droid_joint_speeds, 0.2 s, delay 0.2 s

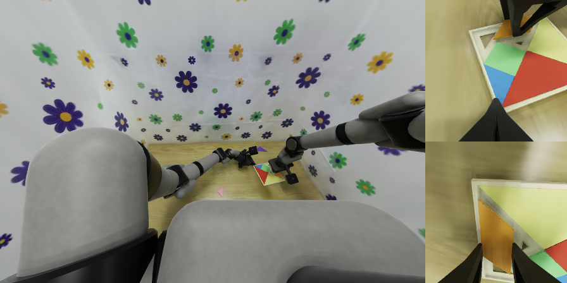R joints -71 38 -112 -70 -72 -29 -15, 418 -302 21, 11 -14 -98, -22 96 -16, 28. L joints -19 3 -47 -63 -6 -1 -51, 460 -183 17, -10 -85 -52, -99 12 0, 0. Torso joints 640. Base. Camera 64 60 624, 69 0 -72, 0 -100 0

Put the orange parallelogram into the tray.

[0.00, 0.01, 0.00, -0.02, 0.00, 0.00, 0.00, 0.82, 0.00, 0.00, 0.00, 0.00, 0.00, 0.00, 0.00, 1.00, 0.000, 0.000, 0.000, 0.00]
